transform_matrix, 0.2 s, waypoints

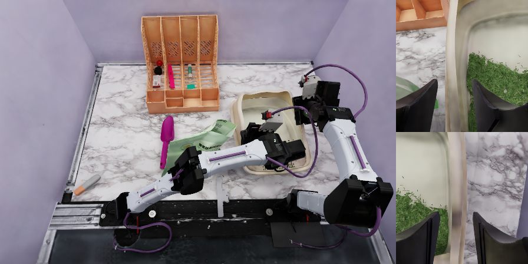R 318 -353 176, 67 -9 -74, 10 -97 20, 45. L 257 -144 162, 92 15 -36, 8 -97 -21, 43. Camera -176 61 928, 50 -2 -87, -2 -100 1
right matrix: 0.734 0.098 0.672 0.318 0.209 -0.974 -0.087 -0.353 0.646 0.204 -0.736 0.176; gripper: 0.045
left matrix: 0.377 0.075 0.923 0.257 -0.167 -0.975 0.148 -0.144 0.911 -0.210 -0.355 0.162; gripper: 0.043

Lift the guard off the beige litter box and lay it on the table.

left matrix: 0.330 0.095 0.939 0.265 -0.187 -0.969 0.163 -0.143 0.925 -0.229 -0.302 0.163
